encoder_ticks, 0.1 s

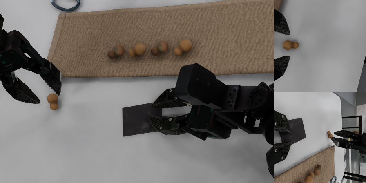R joints -19 -23 46 -80 -10 3 43, 396 89 10, 13 90 -41, 99 -14 0, 20. L joints -84 40 -116 -45 -13 -64 -50, 424 332 30, -23 -8 -97, -35 94 1, 48. Camera 149 -211 710, 35 41 -84, 14 -91 -39
1828,1786,2573,1132,1930,2081,2533,20,1089,2507,725,1531,1897,1320,1480,48

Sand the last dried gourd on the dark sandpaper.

1830,1785,2577,1136,1933,2086,2532,19,1105,2487,726,1566,1877,1309,1507,50
